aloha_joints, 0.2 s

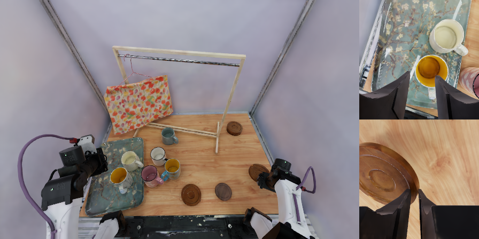R joints -33 60 38 -51 7 83, 181 -405 86, 18 -27 -95, -87 41 -28, 12. L joints 14 50 69 -61 -2 -1, 213 364 279, 72 20 -67, 28 -96 0, 37. Camera -55 1 873, 66 1 -75, -1 -100 -3
[0.242, 0.879, 1.208, -1.059, -0.036, -0.016, 0.41, -0.571, 1.042, 0.666, -0.888, 0.128, 1.445, 0.14]

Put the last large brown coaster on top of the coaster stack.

[0.214, 0.886, 1.215, -1.067, -0.053, -0.030, 0.40, -0.477, 1.153, 0.778, -0.822, 0.131, 1.547, 0.00]
